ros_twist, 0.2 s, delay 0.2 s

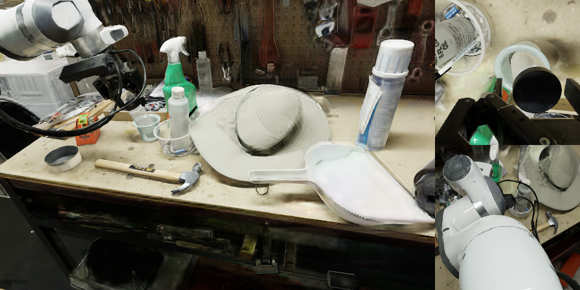R 589 -166 115, 16 -24 -96, 1 97 -24, 72. Camera -18 -617 437, 78 27 -56, 27 -96 -8

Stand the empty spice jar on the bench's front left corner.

twist: {linear: {x: 0.000, y: 0.000, z: 0.000}, angular: {x: 0.00, y: 0.00, z: 0.00}}
gripper: {position: 0.072}
